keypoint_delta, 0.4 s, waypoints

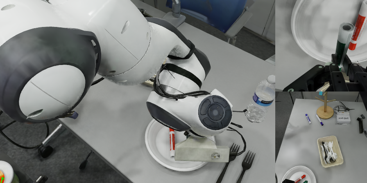R 158 760 527, 1 86 50, -100 -1 4, 17. Camera 841, 0 75 66, 100 0 0

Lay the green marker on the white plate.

R504530502484500500518500499
